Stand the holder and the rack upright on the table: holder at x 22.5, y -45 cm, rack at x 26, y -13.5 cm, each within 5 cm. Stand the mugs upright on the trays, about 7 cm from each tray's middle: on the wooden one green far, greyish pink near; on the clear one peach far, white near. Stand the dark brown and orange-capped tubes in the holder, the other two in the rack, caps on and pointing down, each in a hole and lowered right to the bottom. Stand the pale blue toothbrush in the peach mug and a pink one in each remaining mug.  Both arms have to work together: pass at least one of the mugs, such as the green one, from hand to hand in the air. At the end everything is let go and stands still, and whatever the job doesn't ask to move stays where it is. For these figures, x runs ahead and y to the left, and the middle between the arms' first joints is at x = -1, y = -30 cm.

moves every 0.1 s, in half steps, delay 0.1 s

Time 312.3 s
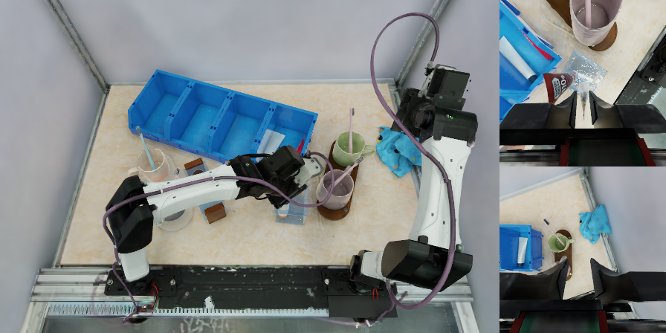C560 R593668374523571567594501467048 L521709345551582526545501411024

R431546507491516504500 L483424493
R433544508491516502500 L483406493
R435546510491518502500 L478400491
R435552510489518501500 L456406500504494495500
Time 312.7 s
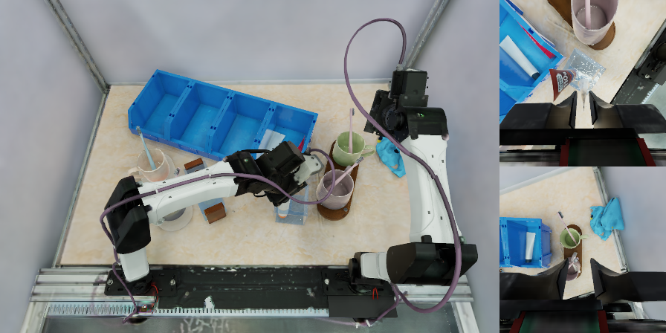C560 R579673376521574564595501468048 L520703344550583526545501411024

R435552510489518501500 L435418508504490495500
R435552510489518501500 L418428516504486495500
R437550509490516499495 L408436521504482495507
R440548507490516499495 L405452520502482499507
